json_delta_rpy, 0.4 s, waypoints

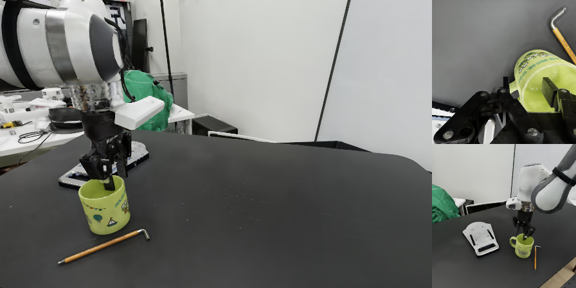R 422 58 89, -2 -2 -100, -100 -6 2, 47. Camera 72 -242 374, 88 18 -43, 21 -98 2

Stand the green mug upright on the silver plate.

{"arm": {"position": {"x": 4.0, "y": 7.2, "z": -10.9}, "rotation": {"roll": 0.9, "pitch": -0.6, "yaw": -0.7}, "grip": 0.00}}
